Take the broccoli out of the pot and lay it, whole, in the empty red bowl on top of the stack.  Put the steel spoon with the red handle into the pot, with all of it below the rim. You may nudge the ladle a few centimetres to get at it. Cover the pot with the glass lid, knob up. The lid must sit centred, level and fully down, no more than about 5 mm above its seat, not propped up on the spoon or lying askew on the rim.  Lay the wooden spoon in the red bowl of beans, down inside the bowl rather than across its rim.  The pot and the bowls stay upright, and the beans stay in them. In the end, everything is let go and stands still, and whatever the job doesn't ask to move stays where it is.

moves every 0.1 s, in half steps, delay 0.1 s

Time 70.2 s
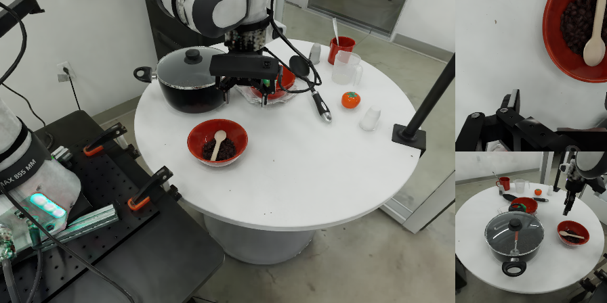C548 R508612388500600500402500519088e449459346

hold
hold
hold
hold
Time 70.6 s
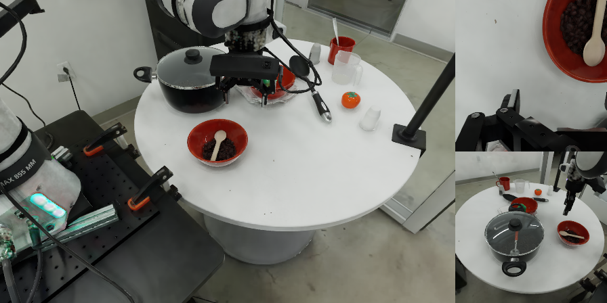C548 R508612388500600500402500519088e449459346

hold
hold
hold
hold
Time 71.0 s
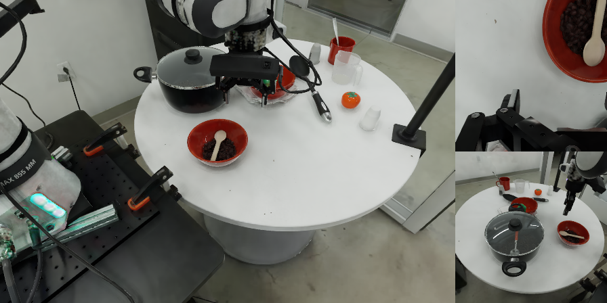C548 R508612388500600500402500519088e449459346

hold
hold
hold
hold
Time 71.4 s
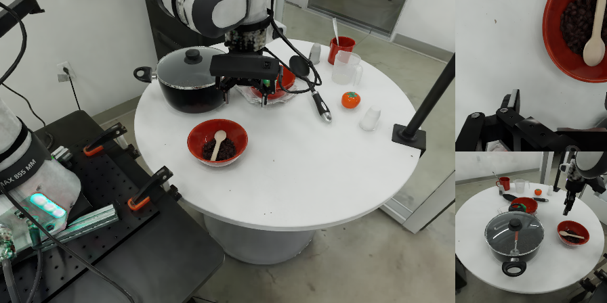C548 R508612388500600500402500519088e449459346

done
